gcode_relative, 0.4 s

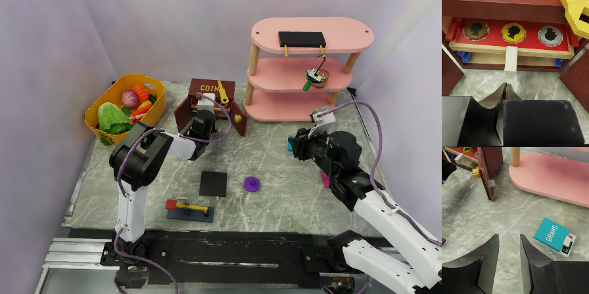R 311 -180 217, 90 36 -26, 37 -93 1, 26. L 501 106 71, 95 -6 -29, -5 -100 2, 0. Camera -144 44 846, 55 1 -83, 2 -100 1

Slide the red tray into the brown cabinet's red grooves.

T2 G91 G1 X5.5 Y-0.6 Z-0.5 A0.0 B-0.2 C-0.2 S0.0
